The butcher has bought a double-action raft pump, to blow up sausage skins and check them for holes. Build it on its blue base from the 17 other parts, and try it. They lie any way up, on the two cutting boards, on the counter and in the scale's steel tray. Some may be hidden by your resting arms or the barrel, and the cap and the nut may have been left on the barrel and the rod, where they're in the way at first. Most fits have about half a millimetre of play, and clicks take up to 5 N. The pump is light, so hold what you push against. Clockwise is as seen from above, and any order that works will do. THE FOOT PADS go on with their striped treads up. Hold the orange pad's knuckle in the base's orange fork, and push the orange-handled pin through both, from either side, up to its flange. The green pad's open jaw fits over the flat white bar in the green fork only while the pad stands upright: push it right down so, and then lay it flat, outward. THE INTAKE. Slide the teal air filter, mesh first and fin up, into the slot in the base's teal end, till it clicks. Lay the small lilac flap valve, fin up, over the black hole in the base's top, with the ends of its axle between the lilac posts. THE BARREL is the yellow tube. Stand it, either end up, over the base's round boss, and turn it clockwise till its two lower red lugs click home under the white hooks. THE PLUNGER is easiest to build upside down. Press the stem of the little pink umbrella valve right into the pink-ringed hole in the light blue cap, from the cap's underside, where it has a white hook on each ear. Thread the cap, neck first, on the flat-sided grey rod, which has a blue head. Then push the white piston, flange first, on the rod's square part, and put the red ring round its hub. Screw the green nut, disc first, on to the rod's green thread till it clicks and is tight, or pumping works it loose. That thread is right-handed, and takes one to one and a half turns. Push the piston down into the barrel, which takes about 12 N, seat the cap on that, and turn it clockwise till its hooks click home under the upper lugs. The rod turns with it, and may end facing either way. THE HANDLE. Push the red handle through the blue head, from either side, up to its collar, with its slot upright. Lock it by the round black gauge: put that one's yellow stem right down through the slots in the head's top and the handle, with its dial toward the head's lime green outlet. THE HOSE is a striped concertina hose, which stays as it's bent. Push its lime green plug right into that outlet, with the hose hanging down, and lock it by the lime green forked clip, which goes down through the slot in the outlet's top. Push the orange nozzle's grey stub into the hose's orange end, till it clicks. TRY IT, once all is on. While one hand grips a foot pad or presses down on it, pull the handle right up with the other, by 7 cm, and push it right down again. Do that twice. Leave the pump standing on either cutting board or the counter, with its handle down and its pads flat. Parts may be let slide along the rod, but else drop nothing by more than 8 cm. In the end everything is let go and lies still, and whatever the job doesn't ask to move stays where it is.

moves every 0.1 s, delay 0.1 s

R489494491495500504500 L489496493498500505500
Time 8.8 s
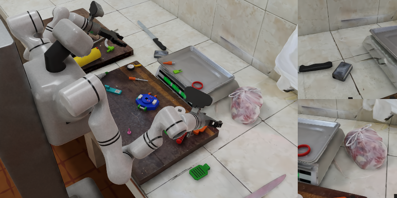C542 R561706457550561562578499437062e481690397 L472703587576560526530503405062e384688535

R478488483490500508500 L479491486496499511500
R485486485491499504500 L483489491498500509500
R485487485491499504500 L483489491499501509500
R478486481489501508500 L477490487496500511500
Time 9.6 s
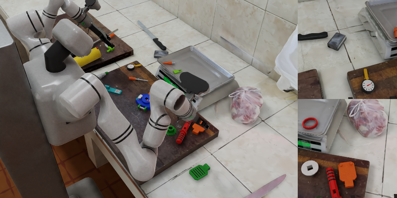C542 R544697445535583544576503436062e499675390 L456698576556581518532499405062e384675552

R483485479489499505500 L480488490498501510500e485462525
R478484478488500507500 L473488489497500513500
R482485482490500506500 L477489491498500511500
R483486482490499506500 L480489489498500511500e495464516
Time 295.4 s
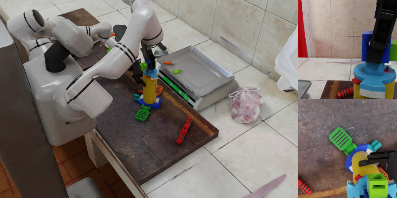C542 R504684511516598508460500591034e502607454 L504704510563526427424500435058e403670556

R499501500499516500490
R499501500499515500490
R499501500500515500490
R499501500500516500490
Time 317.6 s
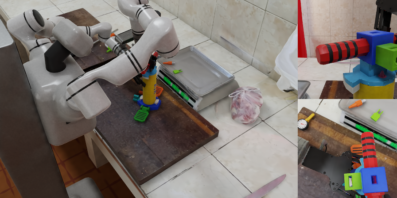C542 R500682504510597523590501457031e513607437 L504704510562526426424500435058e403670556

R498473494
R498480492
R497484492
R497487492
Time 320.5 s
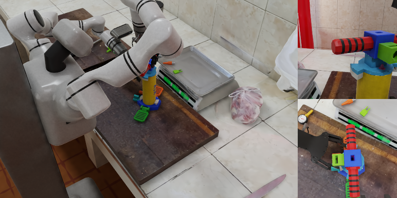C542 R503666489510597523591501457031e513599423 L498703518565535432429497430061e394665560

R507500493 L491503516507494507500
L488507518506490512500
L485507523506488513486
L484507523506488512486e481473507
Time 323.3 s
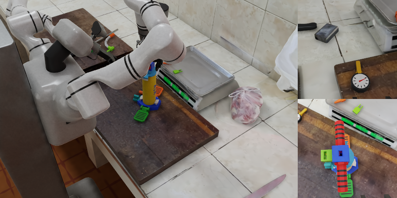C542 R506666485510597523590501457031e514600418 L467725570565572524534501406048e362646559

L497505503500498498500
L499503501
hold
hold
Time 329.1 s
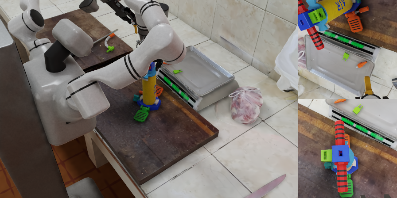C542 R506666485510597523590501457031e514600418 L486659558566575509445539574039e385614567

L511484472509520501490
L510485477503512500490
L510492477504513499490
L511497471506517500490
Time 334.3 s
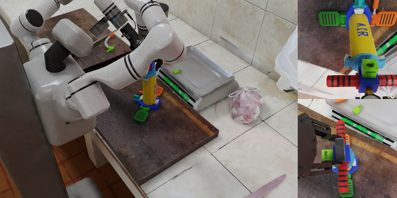C542 R506666485510597523590501457031e514600418 L502670510564571471540501591039e414631567

L499505500
L500505500
L499504500
L498504501
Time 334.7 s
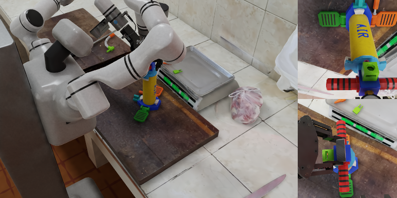C542 R506666485510597523590501457031e514600418 L502671510564571471540501591039e413632567

L498504501
L498504501
L498504501
L498504501
L498504501
L498503501
L498503501
L498503501
L498503501
L498503501
L498503501
L498503501500500501514
L498503501500500501511
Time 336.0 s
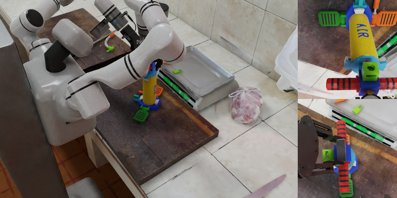C542 R506666485510597523590501457031e514600418 L502671510564571471540501591040e413632567

L499503500500500501507
L501499499
L501498499
L501498500
L494487503
L488478506
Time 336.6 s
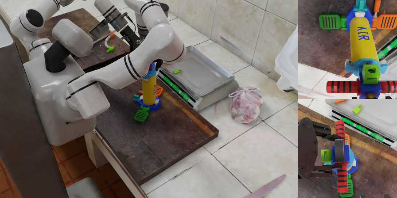C542 R506666485510597523590501457031e514600418 L502673510563572471540501591049e413632567

L489479508
L497484504
L504486500
L507486498
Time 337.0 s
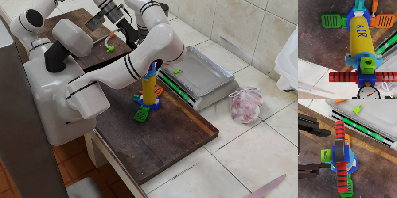C542 R506666485510597523590501457031e514600418 L498665512563572471541502591049e410627568

L505488498
L504491499
L503493499
L503494499
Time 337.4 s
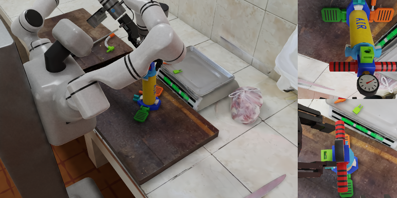C542 R506666485510597523590501457031e514600418 L501660511563572471541501591049e414624567

L503494499
L503494499
L502496500
hold
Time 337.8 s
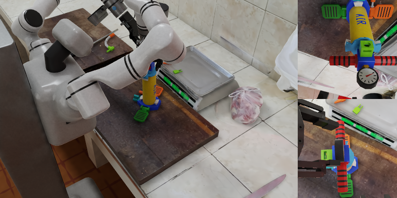C542 R506666485510597523590501457031e514600418 L502657510564571471541501591049e415623566

hold
hold
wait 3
L494507512499497503477
L488515524498494506477
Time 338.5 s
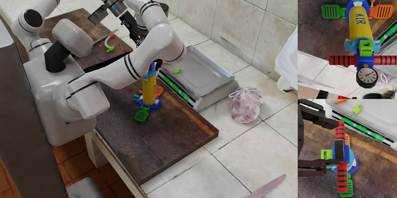C542 R506666485510597523590501457031e514600418 L502658511563572471540502592045e415622566

L489515525498493505485
L490514525497493505500
L488516527497493505500
L486519531497492506500
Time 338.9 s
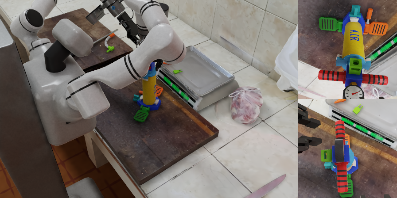C542 R506666485510597523590501457031e514600418 L498663519560575474533506594026e410624568

L490513521498494505500
L491512521498494504500
L489515525498493505500
L486519531497491506500
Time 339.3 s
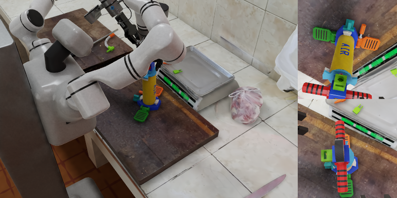C542 R506666485510597523590501457031e514600418 L493670530556579477523512597026e404627569

L491512521498494504500e492509501
L490513521498493504500e493509501
L489515524498492505500
L486520531498491506500
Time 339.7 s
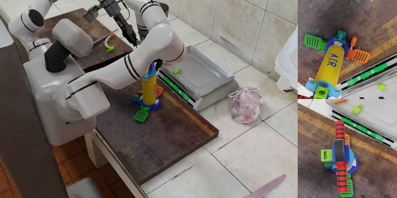C542 R506666485510597523590501457031e514600418 L489675539553582480512516598026e400629570

L491513522499494504500
L490514522499493504500
L488515526499492504500
L486519531499491505500
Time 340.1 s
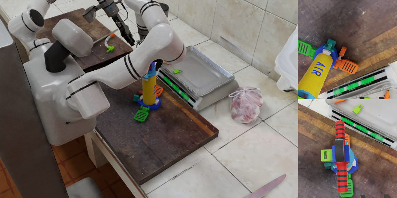C542 R506666485510597523590501457031e514600418 L485680547550585483503518598026e397631570

L490513521499494504500
L490513521499493504500
L488516526499492504500
L486520532499491505500
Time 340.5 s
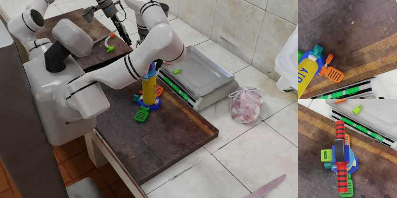C542 R506666485510597523590501457031e514600418 L480687558546588487491519598026e393632570

L490513521499493504500e498508500
L490513520499493503500
L489516523498492504500
L486520531499490505500
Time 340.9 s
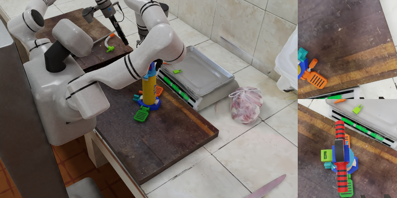C542 R506666485510597523590501457031e514600418 L476693568542590491480519596026e392634570

L491513520499493503500
L491513519499494503500
L489516525500492503500
L487519530500490504500
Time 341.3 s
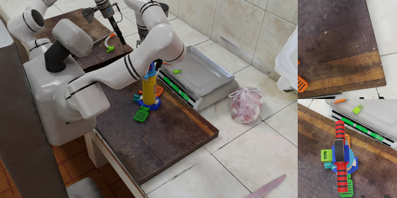C542 R506666485510597523590501457031e514600418 L472699578538592494469519593026e391636570

L491514519499493503500
L491513519499493503500
L490516524500492503500
L487519530501491504500
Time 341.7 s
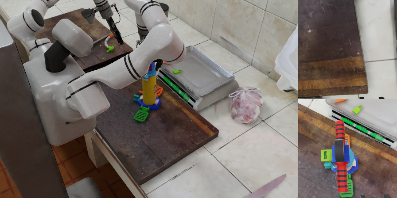C542 R506666485510597523590501457031e514600418 L467705588534594498457517589026e392637570

L492513519500494503500
L492512519500493502500
L490515524500492502500
L486519530500490504500
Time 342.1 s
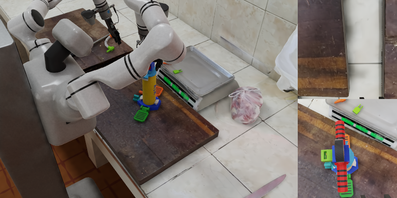C542 R506666485510597523590501457031e514600418 L464710596530595501449515585026e393638570

L492513519500493503500
L494512518501494502500
L491515523501492502500
L488517525501491503500
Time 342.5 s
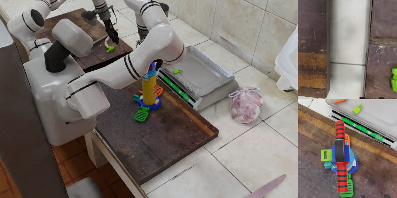C542 R506666485510597523590501457031e514600418 L459717607525597505438512578026e397639570

L492513519500493502500
L498507509500497501500
L498506508500497501500
L497507510500497501500
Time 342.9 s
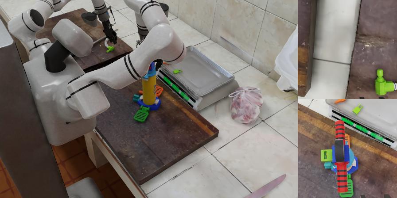C542 R506666485510597523590501457031e514600418 L455721614522597508432510572026e401640569

L496507510501497501500
L498506507501497500500
L498505506500497500500
L496505506
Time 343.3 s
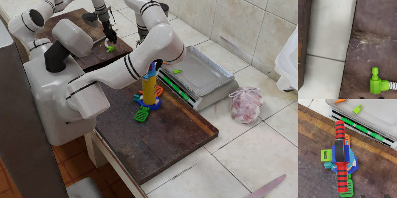C542 R506666485510597523590501457031e514600418 L454723617521597509429509570026e403640569

L498505506500498501500
L498505506
L499504505500498501500
L499502502
